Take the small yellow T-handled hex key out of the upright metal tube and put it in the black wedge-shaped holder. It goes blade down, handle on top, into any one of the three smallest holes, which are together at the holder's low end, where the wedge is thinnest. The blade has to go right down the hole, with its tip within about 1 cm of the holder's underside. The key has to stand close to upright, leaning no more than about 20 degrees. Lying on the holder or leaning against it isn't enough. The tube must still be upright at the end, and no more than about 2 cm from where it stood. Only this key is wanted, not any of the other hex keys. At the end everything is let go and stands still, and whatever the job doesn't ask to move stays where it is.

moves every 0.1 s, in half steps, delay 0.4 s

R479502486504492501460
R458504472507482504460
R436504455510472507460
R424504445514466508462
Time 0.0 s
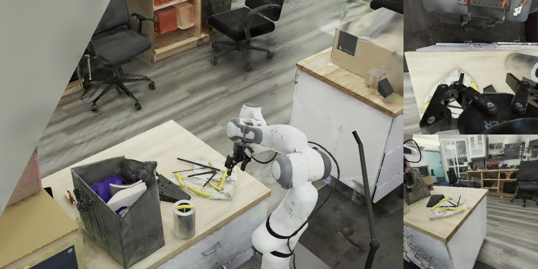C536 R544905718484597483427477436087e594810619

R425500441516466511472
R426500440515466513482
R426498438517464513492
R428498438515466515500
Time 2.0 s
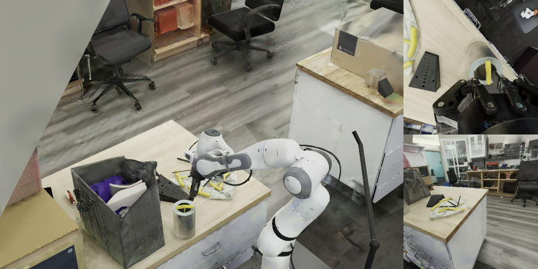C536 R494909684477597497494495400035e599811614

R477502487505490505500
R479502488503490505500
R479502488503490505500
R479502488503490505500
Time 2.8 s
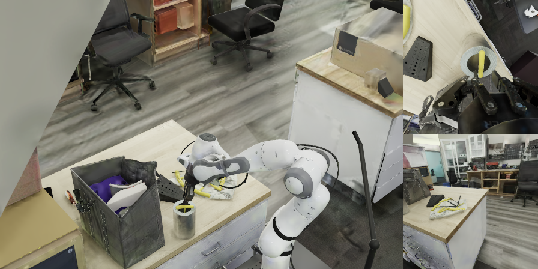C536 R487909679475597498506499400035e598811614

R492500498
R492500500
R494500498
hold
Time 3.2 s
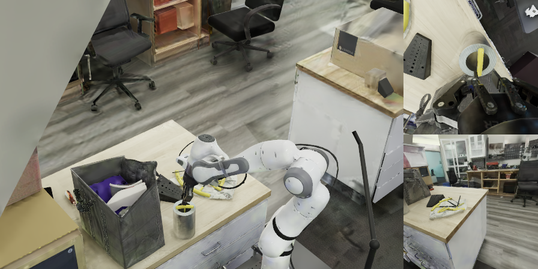C536 R486909678474597498507500400035e598811615

hold
hold
hold
hold
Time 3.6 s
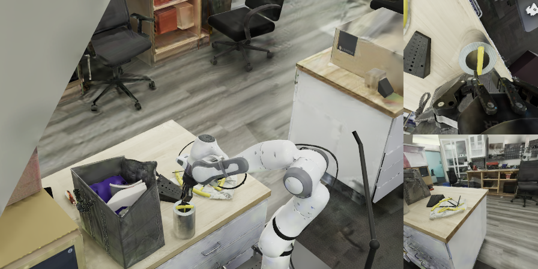C536 R485909677473596498508500400035e598811615

R505510505500500500493
R508522508500500500493
R510534509500500500495
R511538511
R509536511
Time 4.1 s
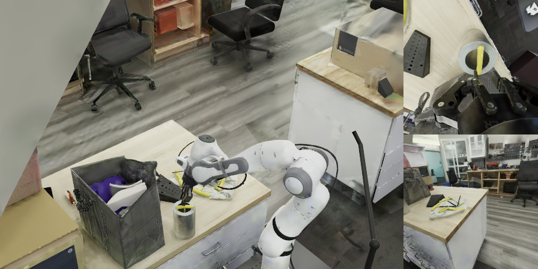C536 R485909677473596498508500400035e598811615

R509530511
R506524508
R506522508
R505520505
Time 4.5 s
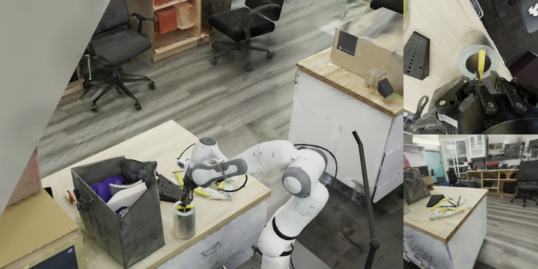C536 R486913678472596498508500400028e597810615

R503514505
R503512505
R503512505
R503508505
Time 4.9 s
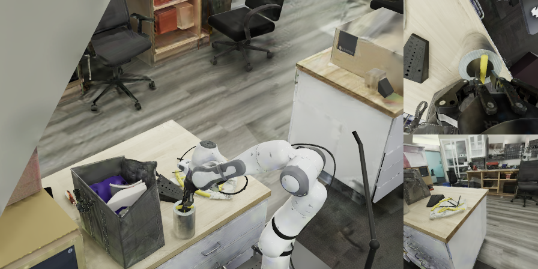C536 R487917678473596498508500400028e595810616

R501506502
hold
hold
hold
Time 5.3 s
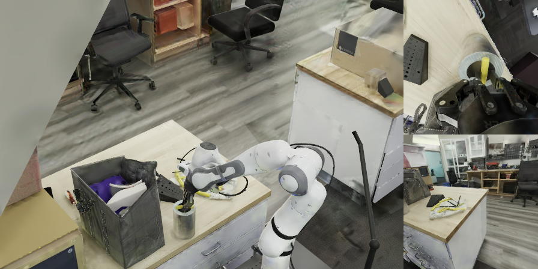C536 R487919679473596498508500400028e594810617

hold
R501500502500498500471
R500500500500498500471
R498500499500500500475
R499500498500500500485
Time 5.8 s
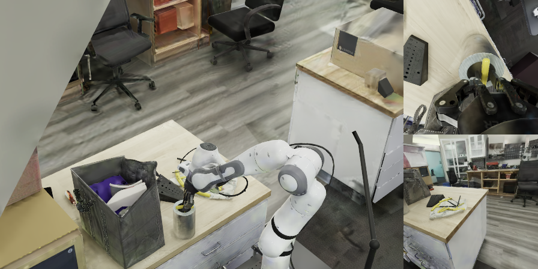C536 R487920679473596498508500400028e594810617

R499500498500500500486
R500500500500500500486
R500500500500500500486
hold
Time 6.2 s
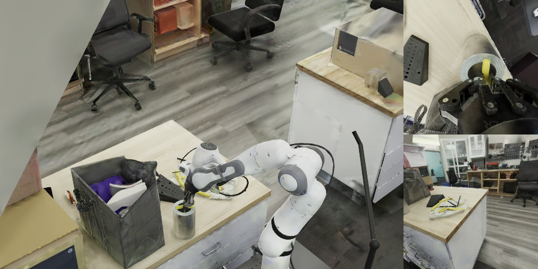C536 R487920679473596498509500400013e594810617

hold
R499490502
R499478502
R501446504
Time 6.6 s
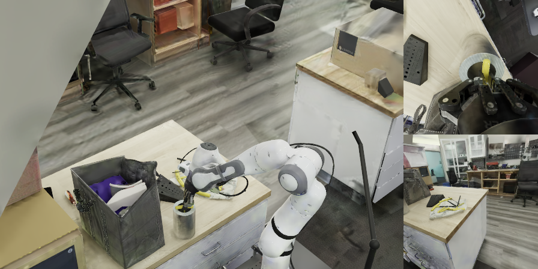C536 R487920679472596498509500400013e594810617

R500416508
R504378509
R509350511
R514340525
R517340536500504494490
R516388561500504494490
R514434583500504492490
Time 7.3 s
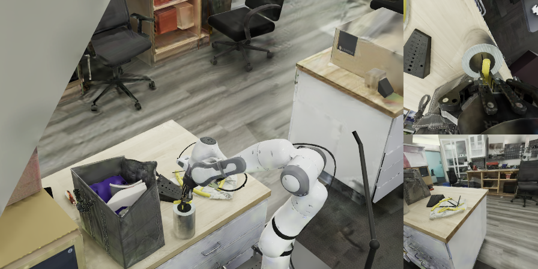C536 R485910680471596497510500400013e596810616

R510476596501504490490
R507512602499500489490
R500532602499498489490
R498542601499498489490
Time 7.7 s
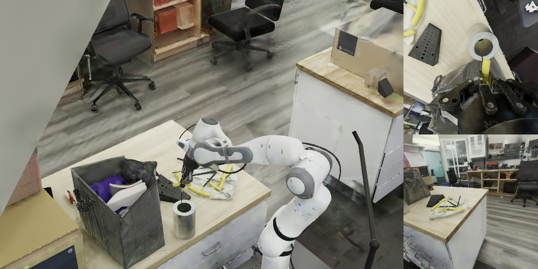C536 R484889685468595498509501400013e600811615

R493552592500498492490
R489562584
R487568575
R489574570
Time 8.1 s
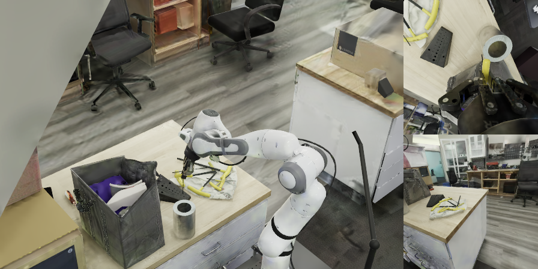C536 R486890698470595498508500400013e594810619

R489576568
R489574568
R490552551
R489546547
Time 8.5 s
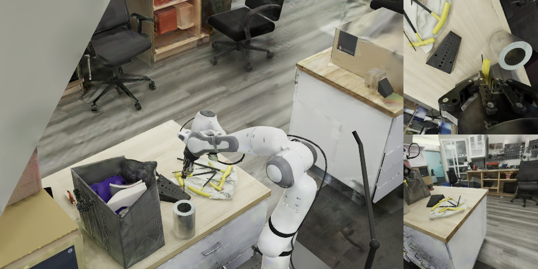C536 R485900709472596498508501400013e585810626

R488538542
R491536541
R492530537
R493526533
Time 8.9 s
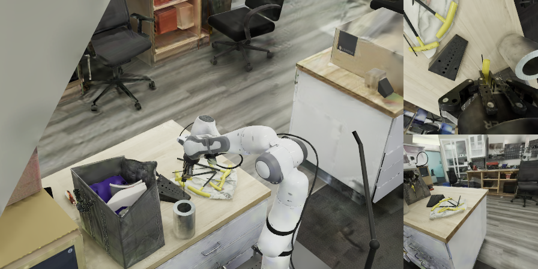C536 R485912716473596498508500400013e577810632

R492520529
R492516527
R493514525
R493512523
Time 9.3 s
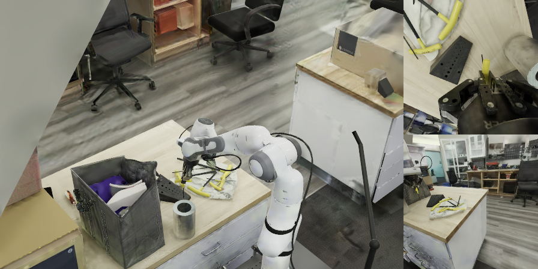C536 R485918720473596498508501400013e572812635

R492512523
R492512521
R493508519
R493504517
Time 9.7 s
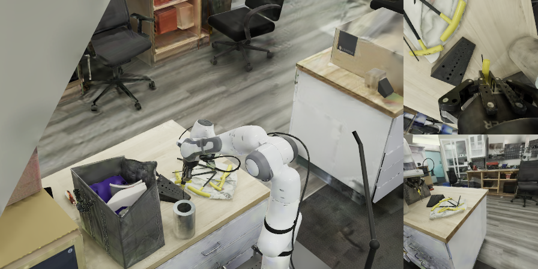C536 R484921723473596498509501400013e569812637

R494498513
R495496511
R495494511
R495494509
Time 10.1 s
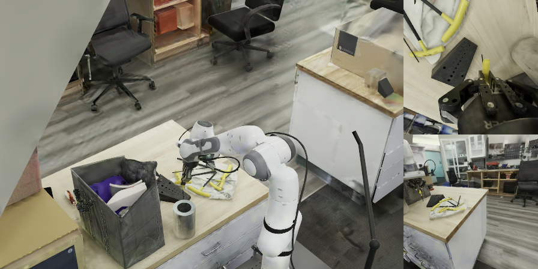C536 R484924724473596498509501400013e567813638

R496496507
R497498503
hold
R497500495
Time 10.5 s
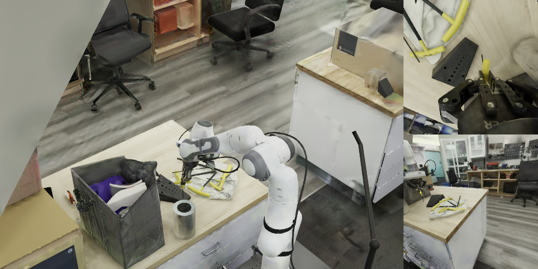C536 R484924725473596498509501400013e567813639

R497500495
R500500494
R501500496
R503498497
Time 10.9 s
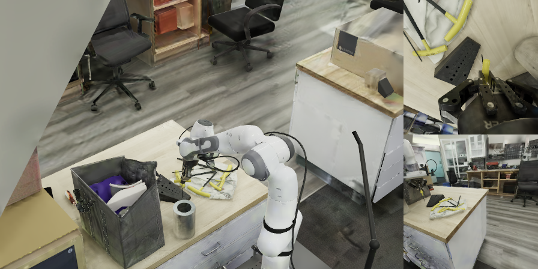C536 R483923726472596499509501400013e566813639

R503498497
hold
hold
hold
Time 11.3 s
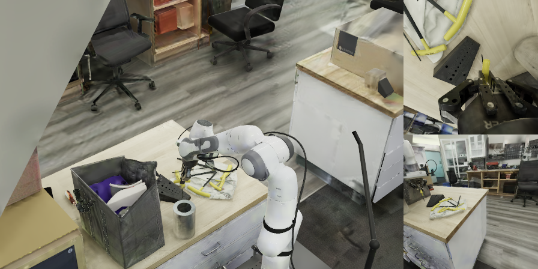C536 R483923726473596498509501400013e566814639

R499502510
R496504522504500501490
R494508536506500502490
R491514545508500502490
R488516549510500501490
R489520547510500501490
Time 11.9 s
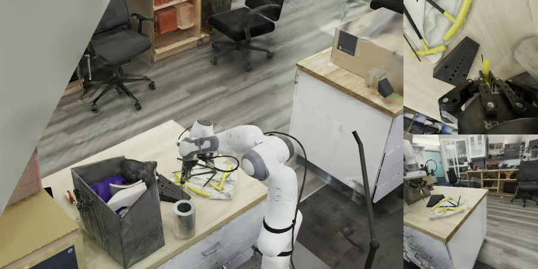C536 R483923726473596498509500400013e566814639

R488520542510500501490
R489518539510500503490
R491514533510502503490
R492514529508502502490
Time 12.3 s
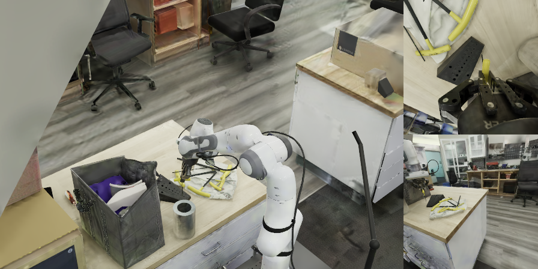C536 R483924730472596499509502400013e564815641

R493516525506502502490
R493514523506500502490
R494514521506500500490
R495514519506500500490
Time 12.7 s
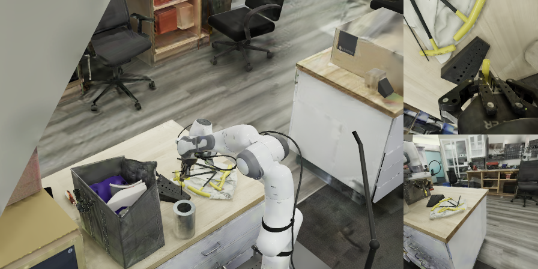C536 R482926734472596501509504400013e562816643

R494512515506500502490
R494510515508500502490
R496506513508500502490
R496504513508502502490
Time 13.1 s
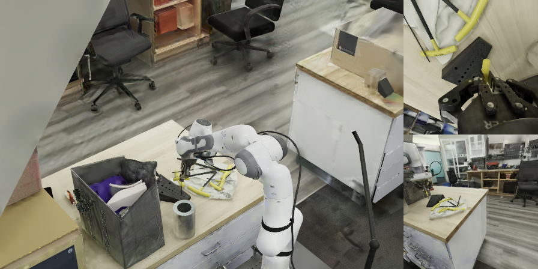C536 R482927735472596501509503400013e561816644

R497504512506502502490
R497504512506502502490
R498506508
R499506504
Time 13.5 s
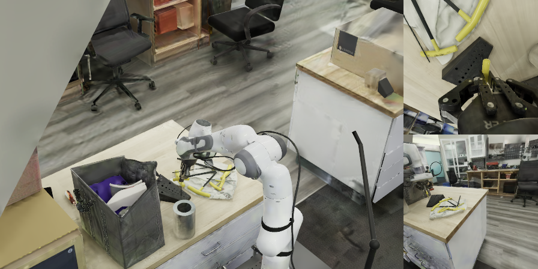C536 R482928735472596501509504401013e560817644

R500504500
hold
R501500496
R501500496
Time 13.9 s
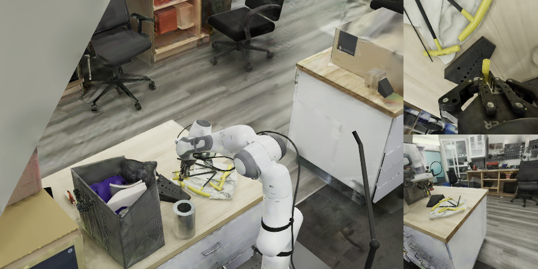C536 R481928737471596503508506401013e560817645

R501498496
R501498496
R501498496
R501498496
R501496496
R501496498
R501496498
R501496498
R501496498
R501496498
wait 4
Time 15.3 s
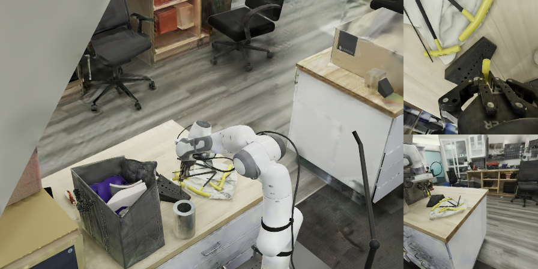C536 R481929737471596504508506401013e559817645

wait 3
R500504500
R501508498
R501512498
R500516500
R498518501
R497522503
R497522503
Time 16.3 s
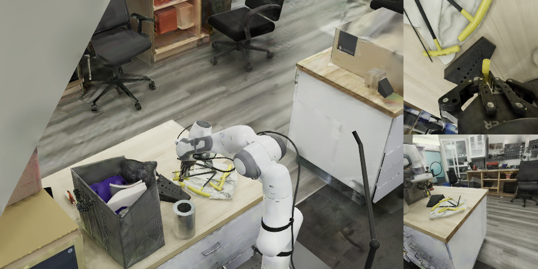C536 R481929736471596504508506401013e560817645

R497526503
R497530503
R496532505
R496528507
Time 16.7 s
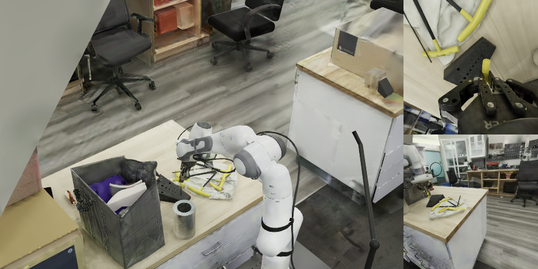C536 R481930736471596504508506401013e560817645

R495522509
R493518509
R493514509
R493514509
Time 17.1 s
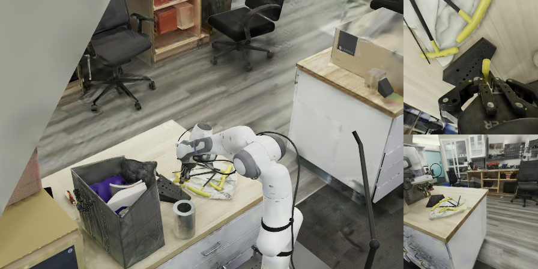C536 R482932736471596504508506401013e559817645

R493514509
R493512509
R495508509
R495504509
R498502508
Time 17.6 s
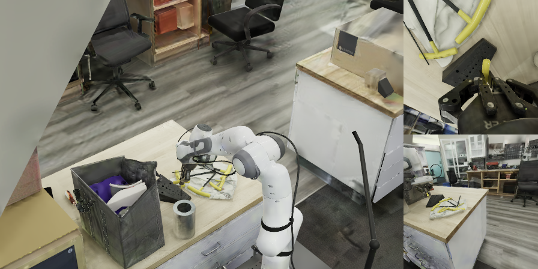C536 R482933735471596503508506401013e559817645

R498502508
R498502506
R499502504
hold
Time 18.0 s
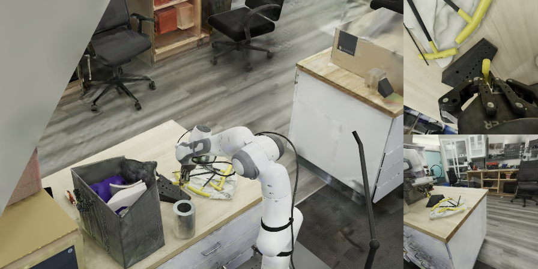C536 R481934736471596504508506401013e558818646

hold
hold
hold
hold
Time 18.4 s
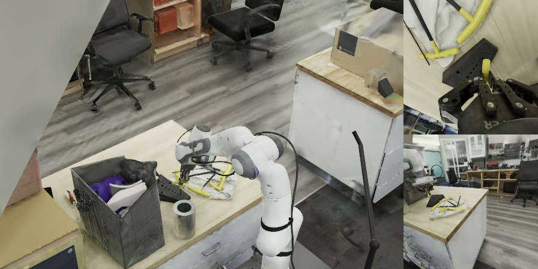C536 R481934737471596504508507401013e558818646

R502502499501500498532
R502500499501500498532
R502500499501500498531
R502496499500500500521
R502474499500500500522
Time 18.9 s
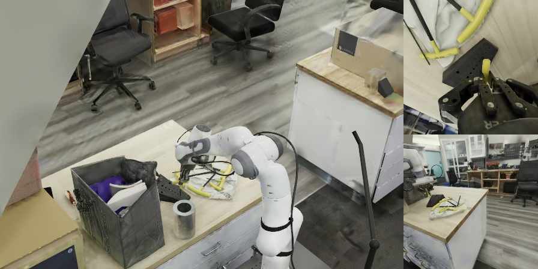C536 R481934737471596504508507401013e557818646

R504454499500500500513
R511428497500500500510
R519408493
R524404488
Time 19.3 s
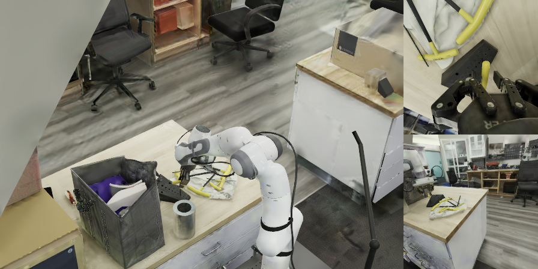C536 R481936737472596504508506401043e557819646

R525406484
R526426482
R524446482
R519468483
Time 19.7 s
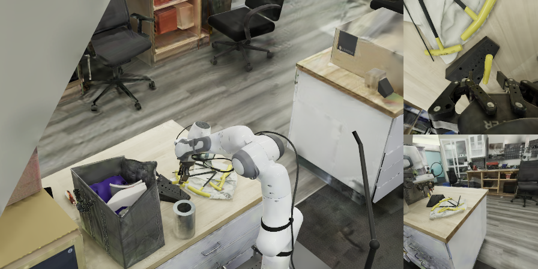C536 R480929738471596505509508401055e559818645

R517482484
R516488486
R516490486
R516490486
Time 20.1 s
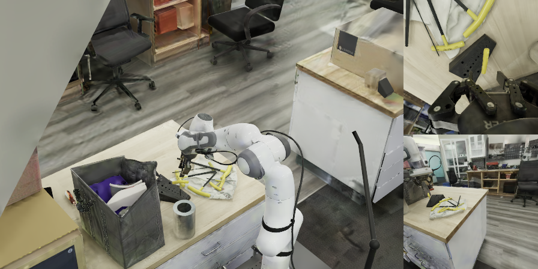C536 R482919738470595505510508401055e563815642

R512488487
R509490490
R505492491
R502498492
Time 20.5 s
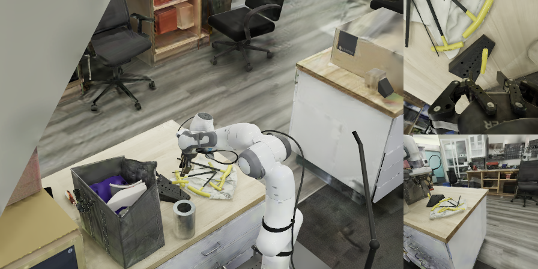C536 R482918738471596504509507401055e564815642

R500504494
R499506496
R499506498
hold
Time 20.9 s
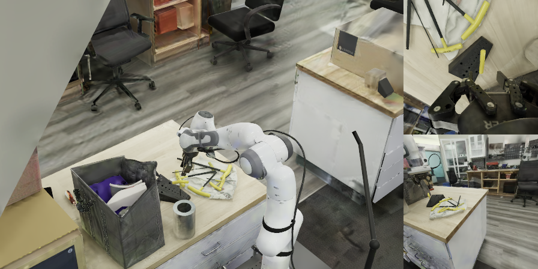C536 R484916737472596504508506401055e565814641

hold
R499498504
R499498504
R499498504
